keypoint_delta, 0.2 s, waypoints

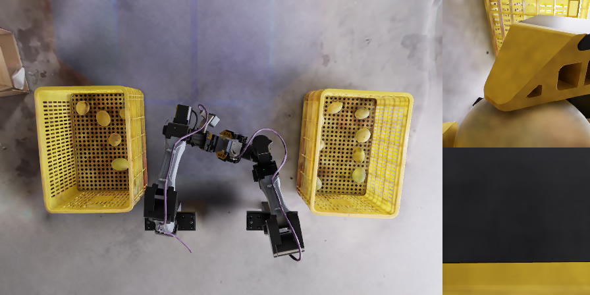R -4 1212 -154, -90 36 25, 27 2 96, 58. L -2 1211 -154, 86 45 -24, 43 -89 -10, 66. Camera 1500, 0 99 -14, 100 0 0

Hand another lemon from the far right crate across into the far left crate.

R500500500494499479506500521 L500500500499503501505493501
